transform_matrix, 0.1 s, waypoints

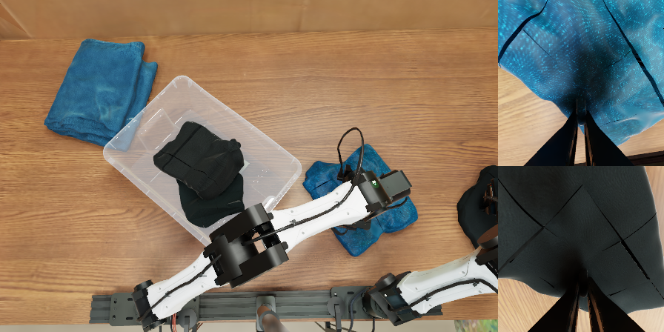R 207 -549 35, 3 -4 -100, -99 11 -3, 9. L 193 -187 36, 3 -3 -100, -24 -97 2, 9. Camera 30 35 898, 33 -1 -94, -3 -100 0
right matrix: -0.109 -0.994 0.025 0.207 -0.994 0.108 -0.035 -0.549 0.032 -0.029 -0.999 0.035; gripper: 0.009
left matrix: 0.970 -0.241 0.034 0.193 -0.240 -0.970 -0.034 -0.187 0.041 0.025 -0.999 0.036; gripper: 0.009

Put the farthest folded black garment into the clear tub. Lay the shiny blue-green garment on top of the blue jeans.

right matrix: -0.091 -0.996 -0.012 0.207 -0.996 0.091 0.020 -0.529 -0.019 0.014 -1.000 0.035; gripper: 0.000
left matrix: 0.969 -0.246 -0.006 0.193 -0.246 -0.969 0.016 -0.187 -0.010 -0.015 -1.000 0.036; gripper: 0.000
